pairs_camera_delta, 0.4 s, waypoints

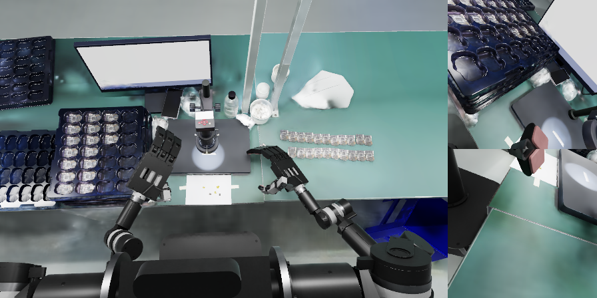R 165 140 1445, -100 -9 2, 6 -40 91, 117, tips -37 85 167, 68 209 226, 65 237 201, 65 255 168. L -241 80 1251, 66 0 75, 32 90 -29, 118, tips -31 -92 165, 54 -217 211, 51 -244 186, 49 -262 153. Camera 1466, 1 -34 -94

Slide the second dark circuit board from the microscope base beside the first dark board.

R: position x=+6 y=+2 z=-2 rotation rx=-0.2 ry=-3.5 rz=-6.8 index index_x=+0 index_y=+0 index_z=+0 middle middle_x=+0 middle_y=+0 middle_z=+0 ring ring_x=+0 ring_y=+0 ring_z=+0 | L: position x=+0 y=+0 z=+0 grip=-1 thumb thumb_x=+0 thumb_y=+0 thumb_z=+0 index index_x=+0 index_y=+0 index_z=+0 middle middle_x=+0 middle_y=+0 middle_z=+0 ring ring_x=+0 ring_y=+0 ring_z=+0
